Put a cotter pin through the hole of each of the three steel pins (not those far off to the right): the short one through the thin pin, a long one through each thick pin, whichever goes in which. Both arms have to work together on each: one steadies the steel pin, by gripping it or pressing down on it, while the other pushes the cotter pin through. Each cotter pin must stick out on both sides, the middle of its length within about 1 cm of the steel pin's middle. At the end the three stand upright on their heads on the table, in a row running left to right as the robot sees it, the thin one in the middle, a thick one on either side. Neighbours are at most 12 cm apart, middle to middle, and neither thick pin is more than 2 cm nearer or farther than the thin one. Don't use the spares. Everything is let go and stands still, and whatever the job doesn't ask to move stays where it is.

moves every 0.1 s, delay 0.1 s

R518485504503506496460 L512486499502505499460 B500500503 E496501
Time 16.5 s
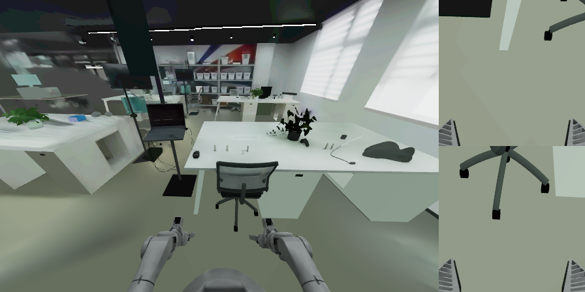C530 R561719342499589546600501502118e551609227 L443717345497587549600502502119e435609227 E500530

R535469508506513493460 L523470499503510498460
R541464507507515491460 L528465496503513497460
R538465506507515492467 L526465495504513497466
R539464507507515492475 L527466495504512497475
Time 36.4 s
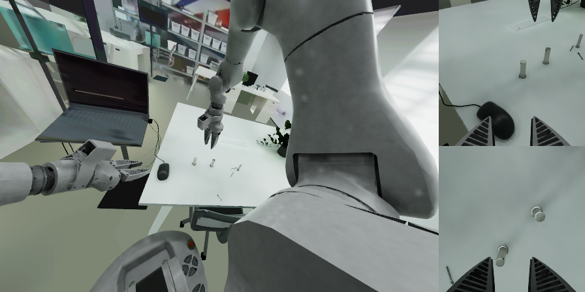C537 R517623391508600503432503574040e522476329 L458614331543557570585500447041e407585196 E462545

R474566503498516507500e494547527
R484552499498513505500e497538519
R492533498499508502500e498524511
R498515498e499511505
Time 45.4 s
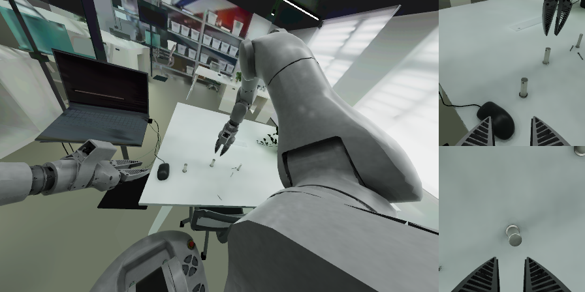C537 R542636399496600504409495541028e538493343 L458614331543557570585500447041e407585195 E462545

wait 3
R520518494499503500500e507512506
R569550479497511499500e522536515
R615571461496517496500e534553519
R582549467497511496500e523537512
R557529473498507497500e515524506
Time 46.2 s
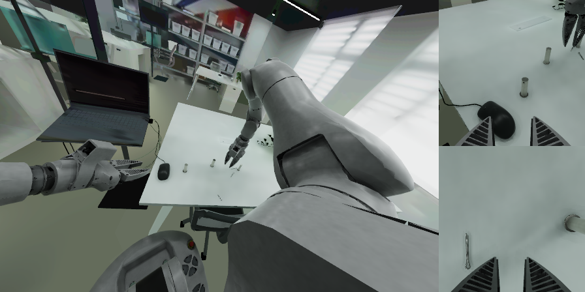C537 R572655389499600501416499555028e545503347 L458614331543557569585500447041e407585196 E462545

R528513489500503499500e508512502
R517507493
R502502501
hold
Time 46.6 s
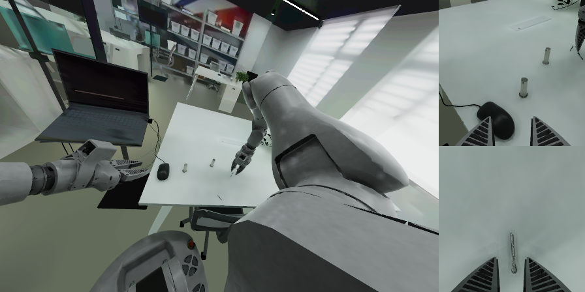C537 R579658386500600500418500557028e547508348 L458614331543557570585500447041e407585196 E462545

hold
hold
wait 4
L501502503e500501501
L502507513501499499500e503504504
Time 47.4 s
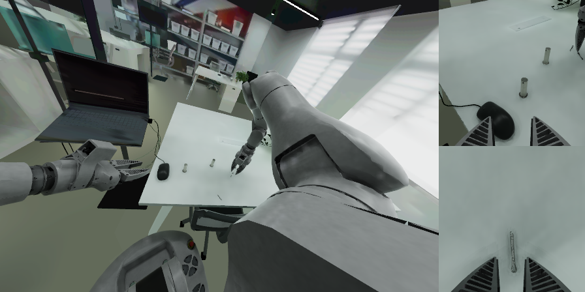C537 R579658386500600501418499557028e548508348 L458614331543558569585500447041e408586196 E462545

L505513526503496498500e508508508
L508520537505494498500e512512511
L515526543506493497500e516514515
L519531547506492496500e519516518
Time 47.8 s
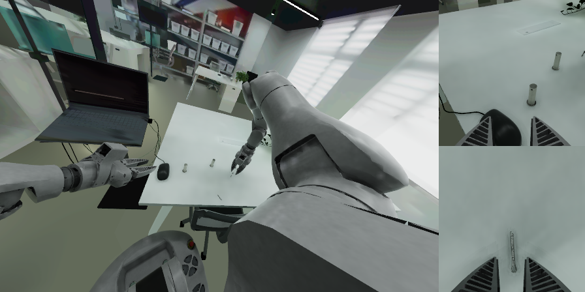C537 R579658386500600501418499557028e548508348 L462623345540552575588500453041e412590201 E462545

L525535547506491496500e522517520
L530537544507490497500e524516521
L534538537506489497500e526515521
L536536529505489498500e527513521
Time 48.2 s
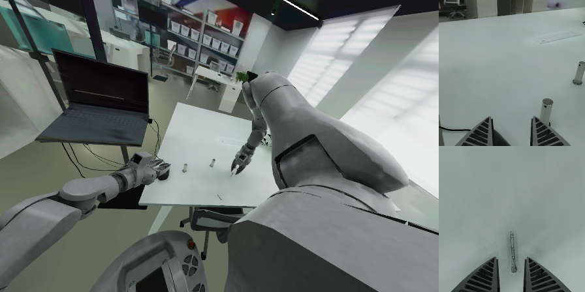C537 R579658386500600501418499557028e548508348 L474639361531544584594499466041e421596209 E462545

L538532521505490498500e527512520
L537527514505491499500e526509518
L532523508505491499500e523507516
L526517503504493500500e519505513
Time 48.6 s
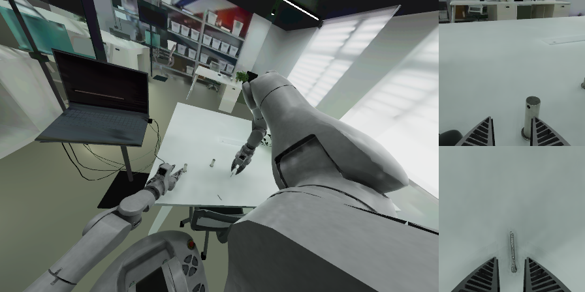C537 R579658386500600501418499557028e548508348 L489651367520538590598500478041e430600215 E462545

L518511501503495500500e515503510
L510505501502497500500e509502506
L504501501e504501503
hold
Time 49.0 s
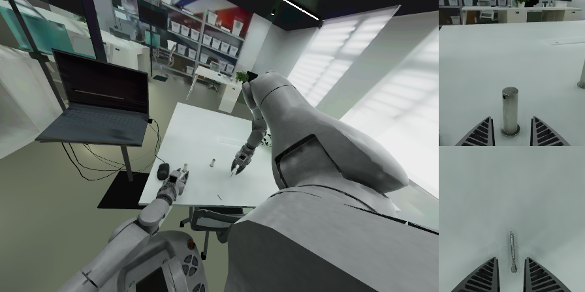C537 R579658386500600501418499557028e548508348 L495655367516536592599500483041e435601218 E462545

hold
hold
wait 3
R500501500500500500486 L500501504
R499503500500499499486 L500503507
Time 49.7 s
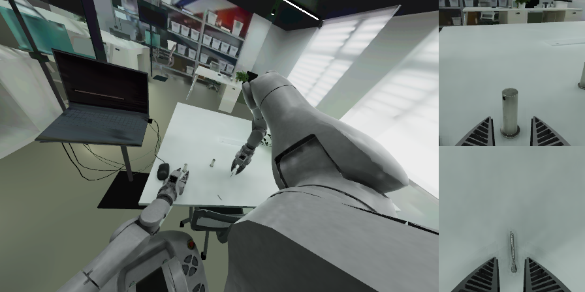C537 R579658386500600501418499557022e547508348 L494655367516536592599500483041e435601219 E462545

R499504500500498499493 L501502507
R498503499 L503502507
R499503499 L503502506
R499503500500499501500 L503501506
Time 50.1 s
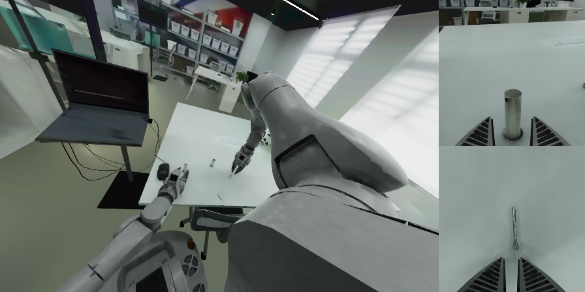C537 R579659386501600501417501555014e547509348 L494656370515536592599500484041e436601222 E462545

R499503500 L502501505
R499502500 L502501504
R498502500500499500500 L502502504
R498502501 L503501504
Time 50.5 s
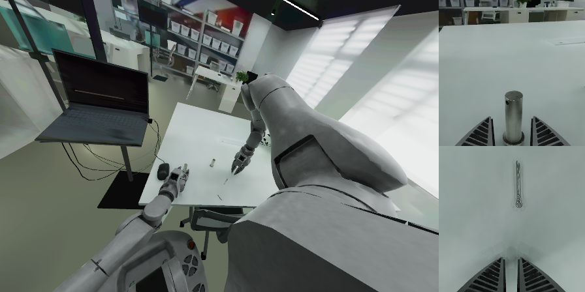C537 R579660386501600501416500554014e547510348 L494657372515536592599500484041e437601223 E462545

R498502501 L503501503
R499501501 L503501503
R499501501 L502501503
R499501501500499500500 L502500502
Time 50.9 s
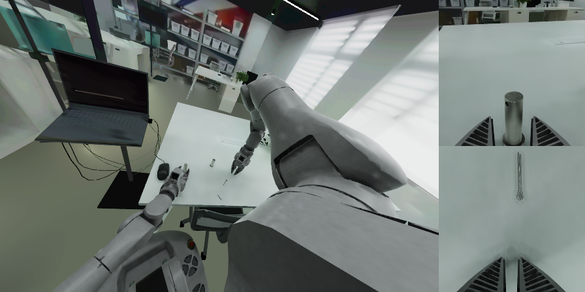C537 R579661386501600500416500554014e547510348 L495657373515536592599500484041e438600225 E462545

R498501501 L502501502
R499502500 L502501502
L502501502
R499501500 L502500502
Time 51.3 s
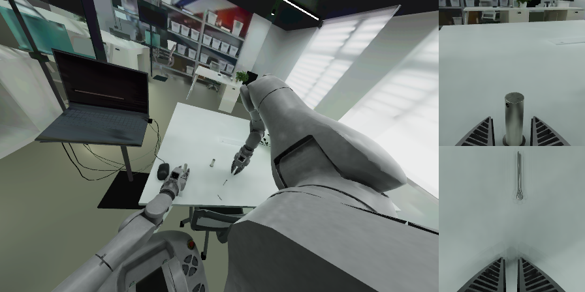C537 R579661386501600500415500553014e547510348 L495658374515536592599500484041e438600226 E462545

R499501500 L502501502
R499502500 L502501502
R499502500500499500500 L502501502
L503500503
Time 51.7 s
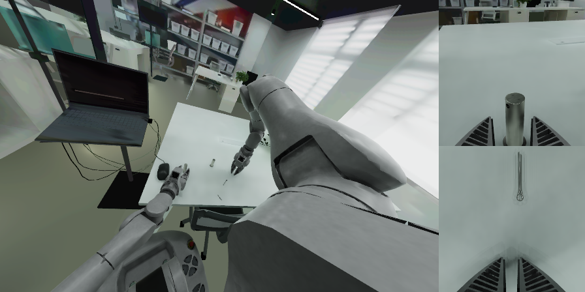C537 R578662386501600500415500553014e547511348 L495658375515536592599500484041e438600227 E462545

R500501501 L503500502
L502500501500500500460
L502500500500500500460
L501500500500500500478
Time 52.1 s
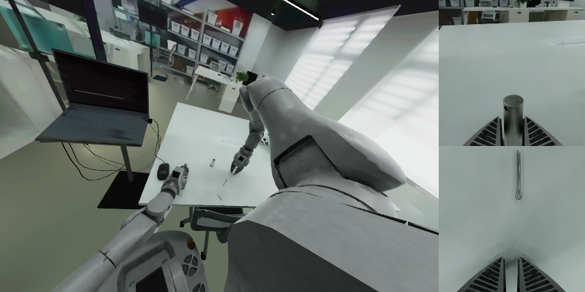C537 R578662386501600501415500553014e547511349 L495658376515536592599500484019e439600227 E462545

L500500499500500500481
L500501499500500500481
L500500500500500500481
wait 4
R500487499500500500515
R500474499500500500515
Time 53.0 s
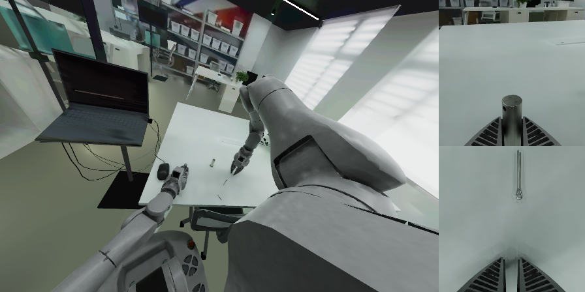C537 R579661385501600500415501552020e546510348 L495658376515536592599500484019e439600227 E462545

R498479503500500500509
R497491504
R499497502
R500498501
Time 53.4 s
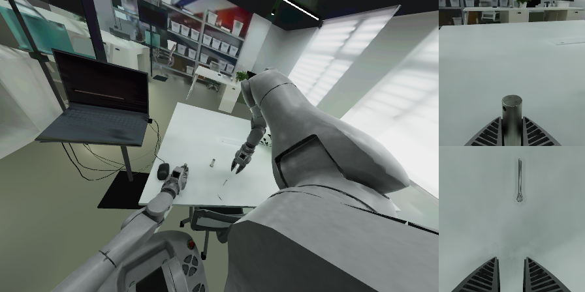C537 R578656386501600500415501552027e546506348 L495658376515536592599500484019e439600227 E462545

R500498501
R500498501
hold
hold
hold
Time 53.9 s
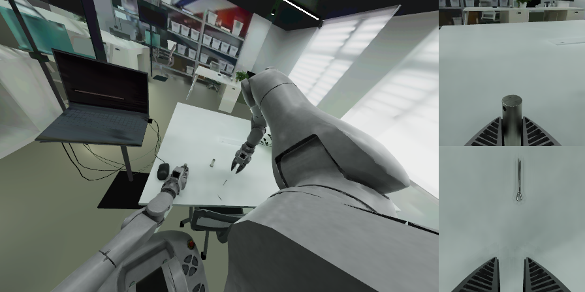C537 R578656386501600500415501552027e544506348 L495658376515536592599500484019e439600227 E462545

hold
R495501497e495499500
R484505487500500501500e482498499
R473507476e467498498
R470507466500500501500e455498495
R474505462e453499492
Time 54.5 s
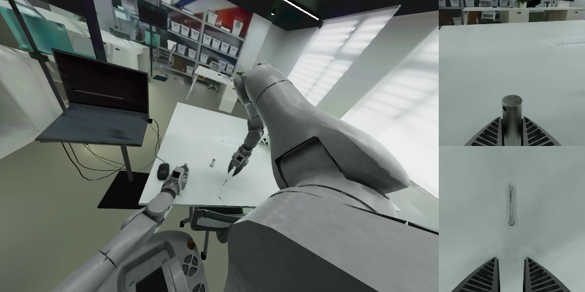C537 R569657377498600500415499553027e535505346 L495658376515536592599500484019e439600227 E462545

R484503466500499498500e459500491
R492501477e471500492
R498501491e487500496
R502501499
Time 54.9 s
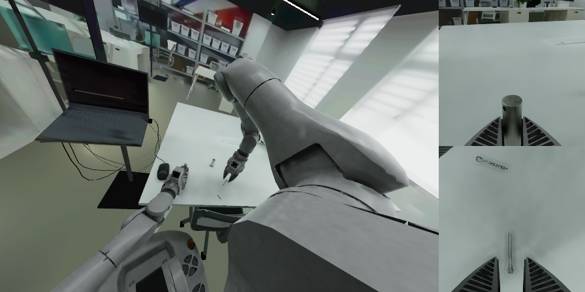C537 R564658367500600500415500553027e524505344 L495658376515536592599500484019e439600227 E462545

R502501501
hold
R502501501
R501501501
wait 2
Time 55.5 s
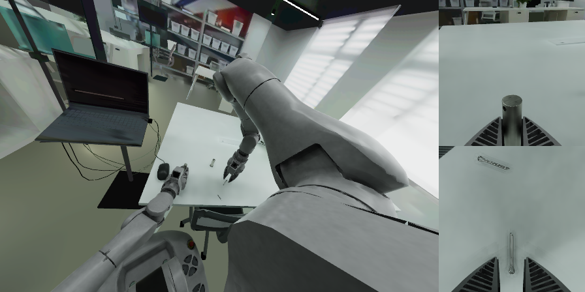C537 R564658367500600500415500553027e523505344 L495658376515536592599500484019e439600227 E462545

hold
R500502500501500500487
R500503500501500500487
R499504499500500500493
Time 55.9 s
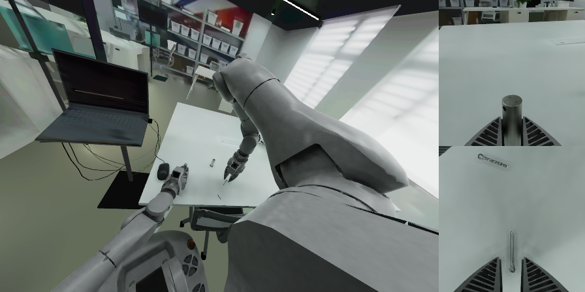C537 R565658367500600501415500553014e523505344 L495658376515536592599500484019e439600227 E462545

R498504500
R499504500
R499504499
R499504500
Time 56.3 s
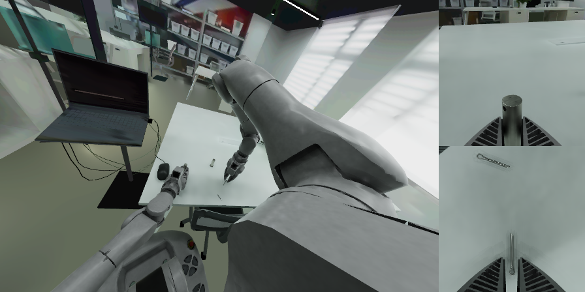C537 R564660367500600501415500553014e523506344 L495658376515536592599500484019e439600227 E462545

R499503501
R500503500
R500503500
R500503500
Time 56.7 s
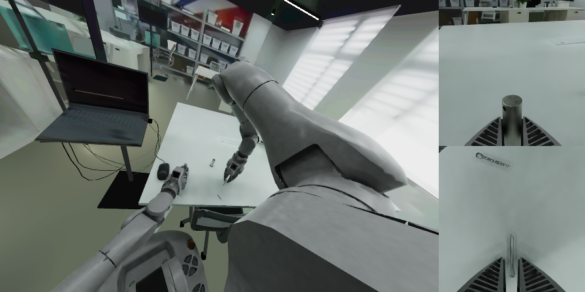C537 R564661367500600501415500553014e523507344 L495658376515536592599500484019e439600227 E462545

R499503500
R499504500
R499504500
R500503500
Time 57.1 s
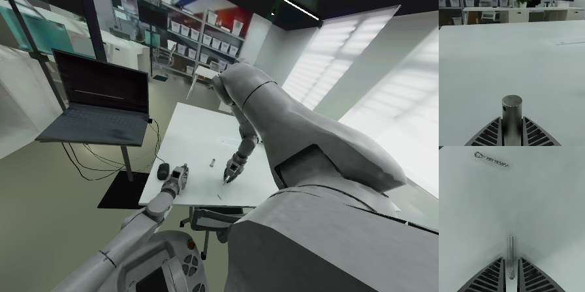C537 R564662367500600501415500553014e523508344 L495658376515536592599500484019e439600227 E462545

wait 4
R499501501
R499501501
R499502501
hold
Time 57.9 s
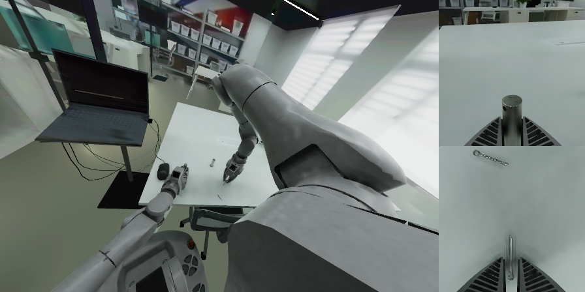C537 R564662367500600501415500553014e523508344 L495658376515536592599500484019e439600227 E462545

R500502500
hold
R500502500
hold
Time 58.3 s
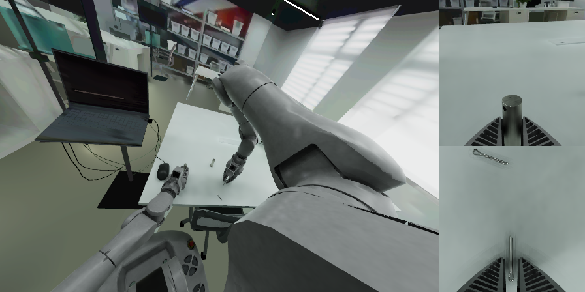C537 R564663367500600501415500553014e523509344 L495658376515536592599500484019e439600227 E462545

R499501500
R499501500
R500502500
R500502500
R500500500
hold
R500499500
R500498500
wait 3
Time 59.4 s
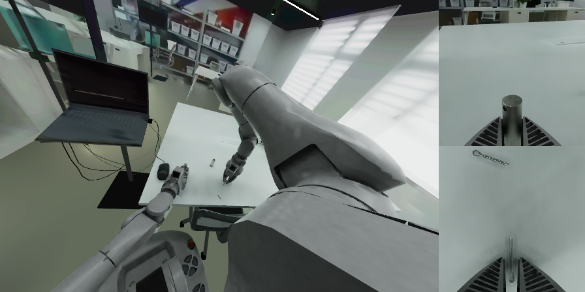C537 R564663367500600501415500553014e523509345 L495658376515536592599500484019e439600227 E462545

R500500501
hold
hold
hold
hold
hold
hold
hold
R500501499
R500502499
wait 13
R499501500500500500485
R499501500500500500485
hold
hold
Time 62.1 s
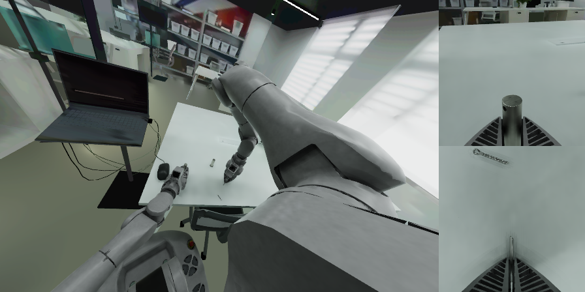C537 R564663367500600501415500552002e523507344 L495658376515536592599500484019e439600227 E462545

hold
R499481500
R499461500
R499468502
R497488502
R500497499
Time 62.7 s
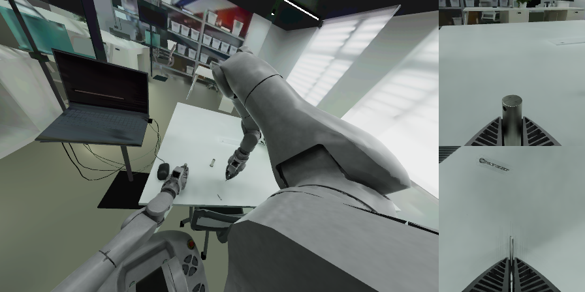C537 R564654368500600501415500552002e522502342 L495658376515536592599500484019e439600227 E462545

R501498499
R501498499
R501498499
hold
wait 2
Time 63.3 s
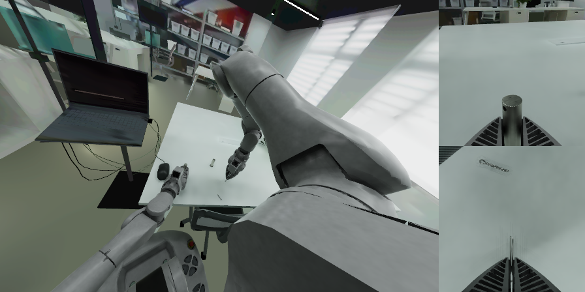C537 R564654367500600501415500552002e522501342 L495658376515536592599500484019e439600227 E462545

hold
R496501503e500499500
R486503510502502500497e499496499
R470506519504505500497e497492497
R460505524505506500497e495489495
R454503524505507500497e494487493
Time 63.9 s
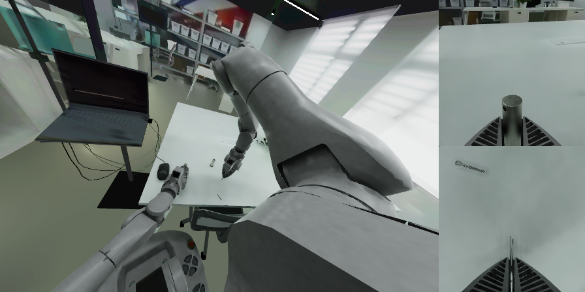C537 R554656372501600504419498558002e521499341 L495658376515536592599500484019e439600227 E462545

R451500520504508500497e493487493
R454497513502509500497e494487493
R462495508500507500497e495489494
R476495505500504500497e497493496
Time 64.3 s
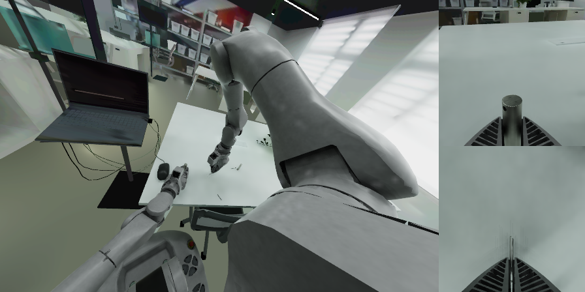C537 R536656376501600506426497568002e519495339 L495658376515536592599500484019e439600227 E462545

R489498504e498497498
R497500502
hold
hold
